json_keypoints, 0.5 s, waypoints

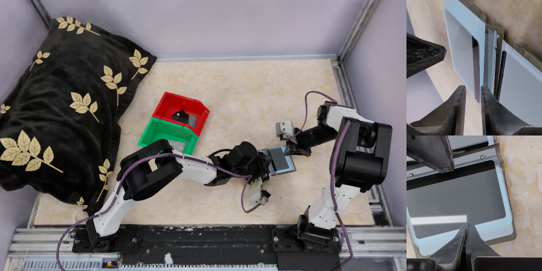R 284 -283 39, 3 69 -72, 100 -2 2, 0. L 257 -218 32, 18 -82 -54, -11 53 -84, 13. Camera -161 -34 953, 49 4 -87, 0 -100 -4
{"right": {"points": [280.7, -365.7, 125.7, 274.0, -282.4, 39.0, 294.0, -282.8, 39.4]}, "left": {"points": [236.2, -119.9, 97.4, 255.7, -209.6, 18.4, 259.2, -227.2, 45.9]}}

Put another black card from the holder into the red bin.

{"right": {"points": [279.8, -368.5, 114.4, 270.9, -284.8, 28.4, 290.9, -285.3, 28.1]}, "left": {"points": [236.5, -118.3, 94.9, 254.1, -207.9, 15.3, 257.6, -225.7, 42.9]}}
